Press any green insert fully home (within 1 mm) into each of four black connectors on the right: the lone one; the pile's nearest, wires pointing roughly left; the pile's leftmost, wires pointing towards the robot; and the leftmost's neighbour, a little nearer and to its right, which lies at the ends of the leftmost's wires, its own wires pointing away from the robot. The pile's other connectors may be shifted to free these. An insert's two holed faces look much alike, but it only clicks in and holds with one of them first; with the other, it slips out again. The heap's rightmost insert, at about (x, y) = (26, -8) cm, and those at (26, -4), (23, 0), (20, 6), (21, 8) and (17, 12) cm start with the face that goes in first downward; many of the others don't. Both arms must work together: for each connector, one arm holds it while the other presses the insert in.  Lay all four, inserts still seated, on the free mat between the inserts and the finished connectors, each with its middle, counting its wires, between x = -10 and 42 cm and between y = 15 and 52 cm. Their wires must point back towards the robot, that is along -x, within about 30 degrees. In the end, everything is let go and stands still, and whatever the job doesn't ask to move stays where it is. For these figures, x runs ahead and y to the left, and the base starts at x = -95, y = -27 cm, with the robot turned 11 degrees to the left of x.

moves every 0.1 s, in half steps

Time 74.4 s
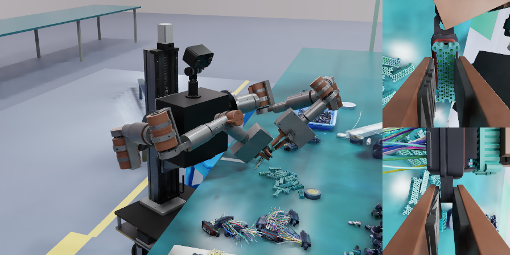C520 R576684666569563536568427500009e481638577 L582678676429571499429429503013e653632750 E500524

L479534510e506510500
L490518507e501506499
L500504503
hold
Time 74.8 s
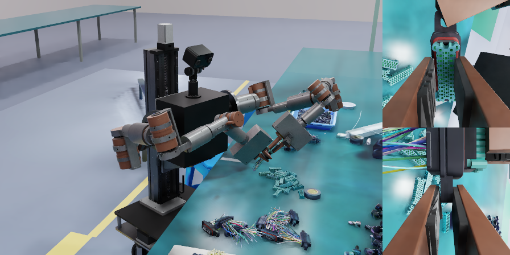C520 R576686666568564536569428500008e481638577 L580681677429570498430429502013e654634751 E500524

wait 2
L500502500501500501514
L500502500501500501513
L500502500501500499506
hold
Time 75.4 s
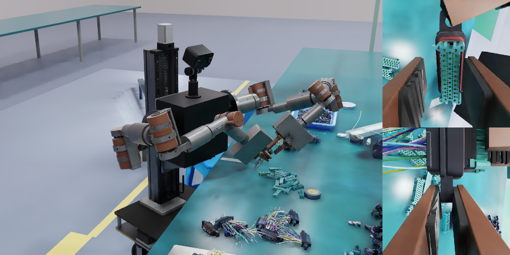C520 R576686666568564536569428499008e481638577 L580682677429571499429429502026e654634751 E500524

hold
hold
L513478502
L530458502501500501500
L520472500e504510499
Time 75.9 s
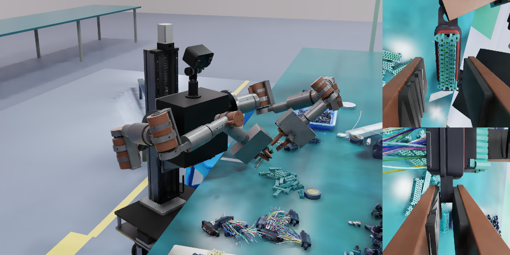C520 R576685666568564536569427499008e481638577 L583678677429571500429429502026e653633751 E500524

L504492499e506516497
hold
hold
hold
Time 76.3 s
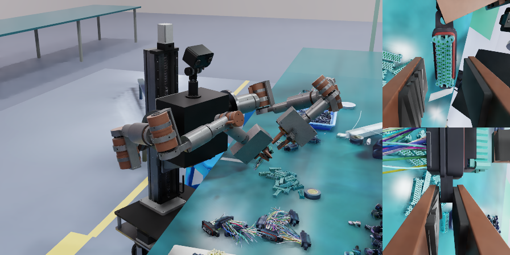C520 R576685666568564536569427499009e481638577 L584677677429570500430429502026e654634751 E500524

L500500500501498501474
L500500500501500501474
L500500500500500500493
hold
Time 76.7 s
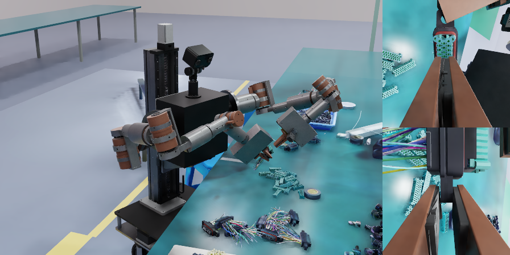C520 R576685666568564536569427499009e481638577 L583677677429570500430429501000e654635751 E500524

hold
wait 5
L489512500e499502496
L469532500e499510493
L465536504e499510493
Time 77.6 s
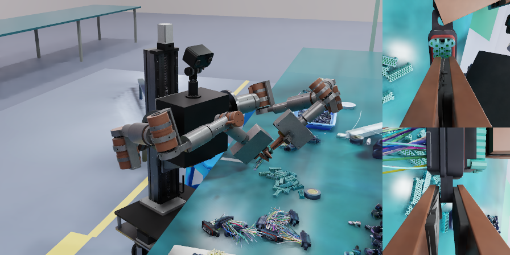C520 R576686666568564536569427500009e481638577 L580680677429570499430429501000e654635751 E500524

L482518504e499506496
L497504503
hold
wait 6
L527476504503494486531
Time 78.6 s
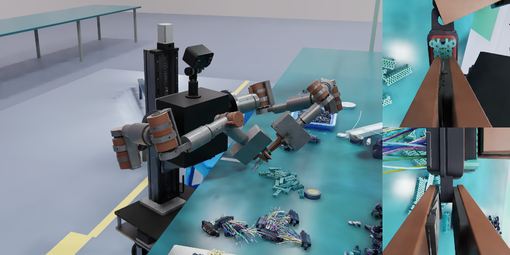C520 R576686666568564536569428500008e481639577 L580681678430572499428430500007e654635751 E500524

L555452507506488475531
L564440508504488470517e487450518
L565442509504486470500e484456515
L562440509503486472500
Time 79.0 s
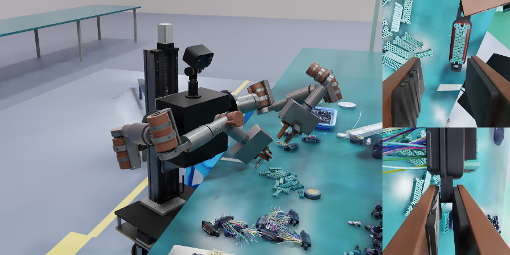C520 R576685666568564536569427499009e481638577 L593670680447585498416447490031e651624754 E500524

L564440508503486469500
L564440508503486469500
L564440508504486470500
L535464504503492483500
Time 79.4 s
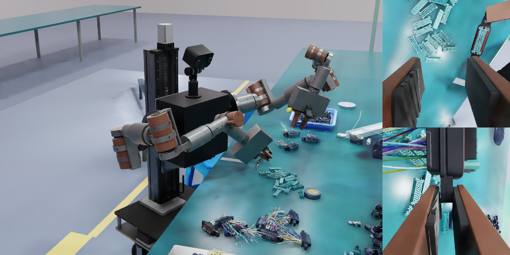C520 R576685666568564536569427499009e481638577 L606658682466594496408466480031e644613757 E500524

L507490499
hold
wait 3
R501502507501502504492e508498506
R507508524506506509492e524496516
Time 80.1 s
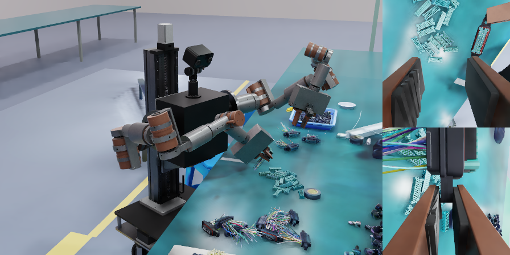C520 R577685665568564535569428498009e481638577 L606658682467594496408467479031e643612757 E500524

R514514548514508514492e544496530
R519520571520510523492e562498546
R518528592522516528492e577500561
R515534612524518533492e586500578
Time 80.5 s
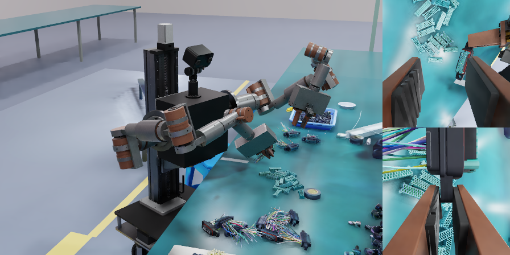C520 R581689682560570539580443479009e496637589 L606658682467594496408467479031e643612756 E500524

R509540629525520537492e588502593
R501542637525522540492e587506602
R489546646522524543492e580510612
R481546646520524543492e571512618
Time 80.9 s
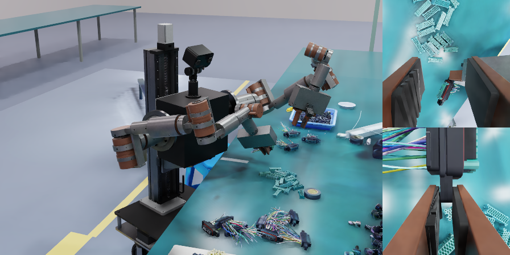C520 R581698710545579543586475455008e512638610 L606658682467594496408467479031e643612756 E500524

R469544643517522540492e560514618
R462544630512522535492e547516611
R460540616510520533492e536516602
R461532597507516527492e526514586
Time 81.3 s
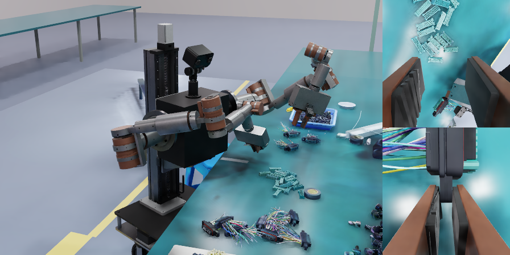C520 R573707736531584544580502440008e522641631 L606658682467594496408467479031e643612757 E500524

R470524572504512518492e517510565
R480514542503508511492e508506540
R491504517e503502514
R500502503
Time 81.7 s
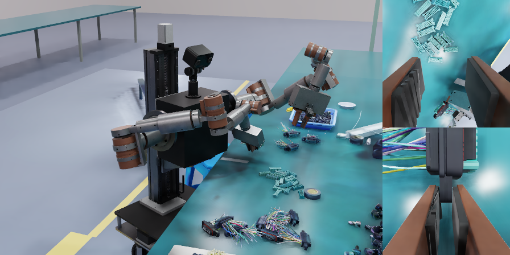C520 R570709744527586544577509436008e524643639 L606658682467594496408467479031e643612757 E500524

R500500500
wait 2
R500510500e501504501
R500524500e503512500
R500526500e503514500
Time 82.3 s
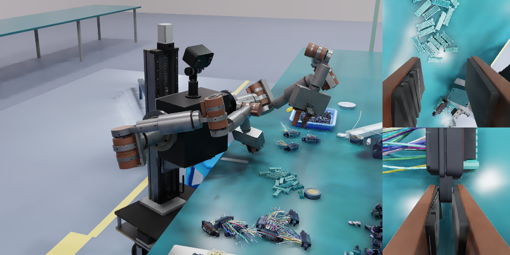C520 R570711743527586544576509436009e524643639 L606658682467594496408467479031e643612757 E500524

R500512500e503508500
hold
hold
hold
hold
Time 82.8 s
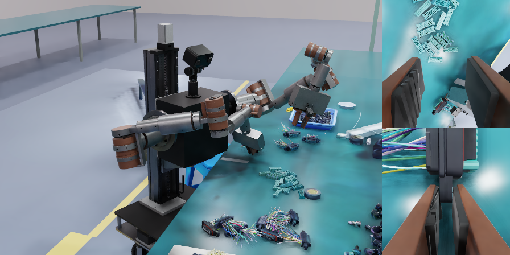C520 R570713743527586544576509436009e524644639 L606658682467594496408467479031e643612757 E500524

R500500500500500500515
R500500500500500500515
R500500500500500500507
hold
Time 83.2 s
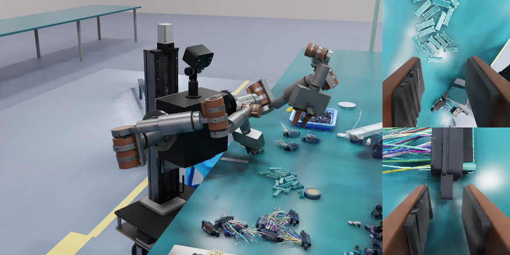C520 R570713743527586544576509436023e524644638 L606658682467594496408467479031e643612757 E500524

hold
hold
R492476489
R486454477
R493440482
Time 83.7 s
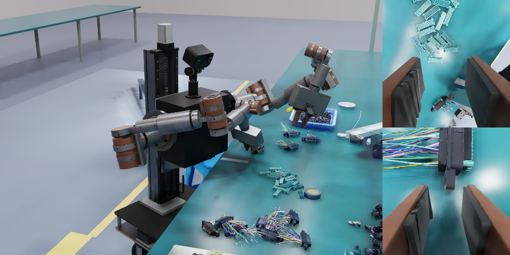C520 R568707741526586544576510436023e523642636 L606658682467594496408467479031e643612757 E500524

R499436490
R500462497
R500490500
hold
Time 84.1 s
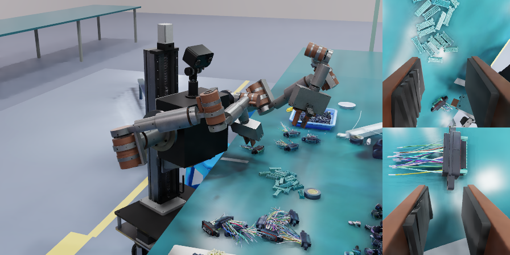C520 R568700741527586544577509436023e522637635 L606658682467594496408467479031e643612757 E500524

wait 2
R503500489499502501500e499498496
R509500460496508501500e493492479
R515500421493518501500e483482455
R516496380491528503500e472474432
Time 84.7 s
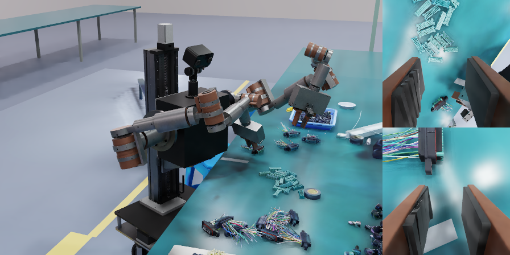C520 R569701729529588539570508429023e519635629 L606658682467594496408467479031e643612757 E500524

R518494345489536503500e458468412
R510490316487544504500e444462401
R497488295487550504500e427460392
R480484278487556504500e410460386
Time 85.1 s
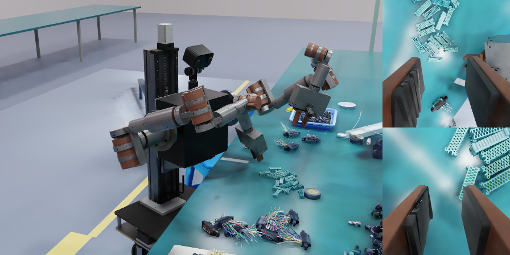C520 R570699689535592519541503409023e506628608 L606658682467594496408467479031e643612757 E500524

R459482271489560506500e395464385
R438482272491564503500e378470387
R417486279493566501500e364478396
R400490293496566501500e355486407
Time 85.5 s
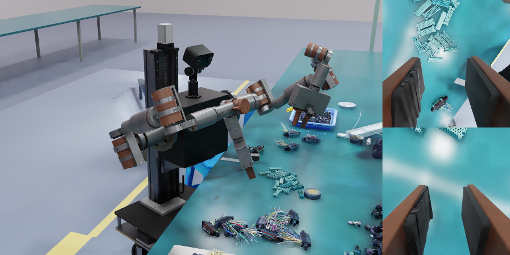C520 R555696642536593496495498400023e481622586 L606658682467594496408467479031e643612757 E500524

R386494312499566501500e351496420
R374500335500564500500e351508434
R371506363500560500500e355516446
R374512389501554499500e366524461
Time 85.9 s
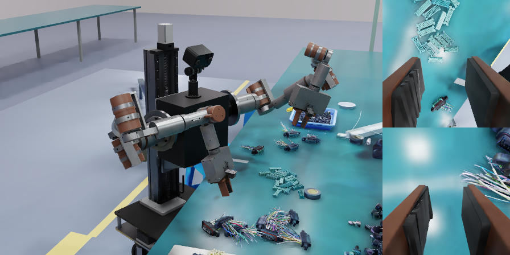C520 R532697612530594482454497411023e454623573 L606658682467594496408467479031e643612757 E500524

R385514414503548497500e377528472
R399516434504542499500e395530482
R417516453504532499500e415528488
R439514470503524500500e438522494
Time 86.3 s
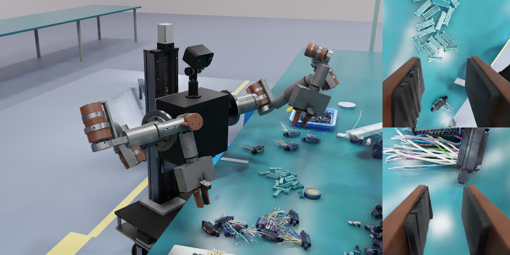C520 R509701597523594475428500431023e431629568 L606658682467594496408467479031e643612757 E500524

R466508486501514499500e466514497
R487504496e486506500
hold
hold
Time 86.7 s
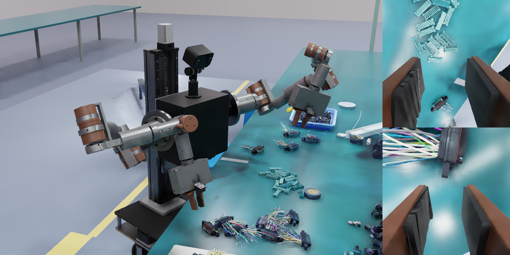C520 R505701595523594474425500434023e428631568 L606658682467594496408467479031e643612756 E500524

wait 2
R506514494500506500500e513500499
R518548485500522500500e538504493
R526576478501532501500e558510490
R517568483500524503500e550512493
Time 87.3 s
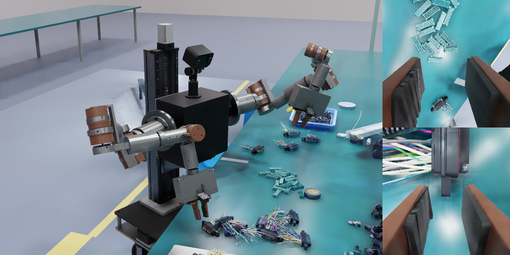C520 R509711592519594471415501447023e433631567 L606658682467594496408467479031e643612756 E500524

R506532494500508503500e523506497
R500508500
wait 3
Re500500500
R496500501e497500500
R496500501e494500500
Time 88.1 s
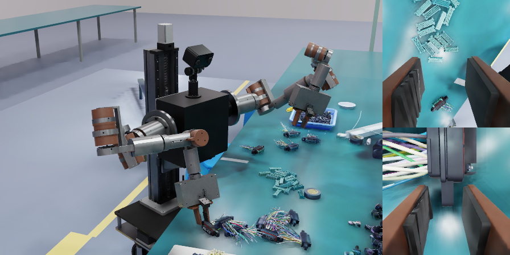C520 R510714591518594471414500448023e436632567 L606658682467594496408467479031e643612756 E500524

Re497500500
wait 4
L496508493499504499500e496502493
L487528473499512496500e480504474
L476556447497520491500e458510446
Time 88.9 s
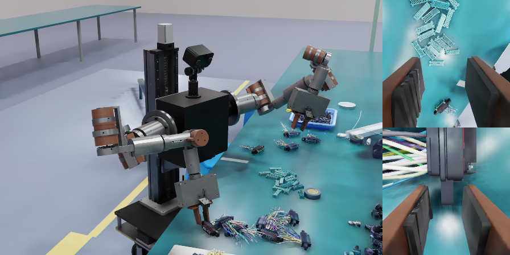C520 R510714591518594471415500448023e436632567 L604662678469595497406469485031e639613752 E500524

L464582426497528486500e438518426
L454602419497538483500e420528410
L447616415496544479500e408536408
L444620417495546477500e399544411
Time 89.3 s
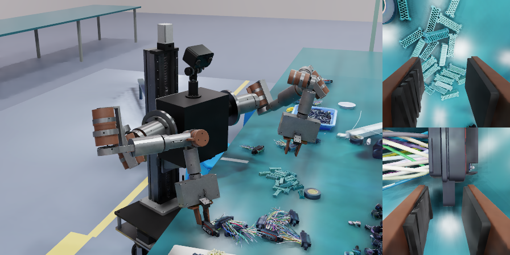C520 R510714591518594471415500448023e437632567 L595683661482598500403482515031e623619736 E500524

L443618427495548477500e398548421
L444610437496548479500e399550434
L451592450497542480500e410548448
L459568464496534484500e432538465
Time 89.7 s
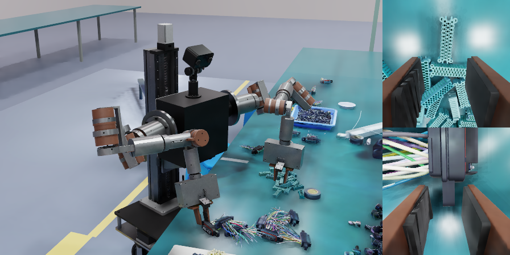C520 R510714591518594471415500448023e437632567 L584704648497600500412497547031e605628723 E500524

L475540480497520491500e461522483
L489516494500508497500e482510493
L499504499
hold
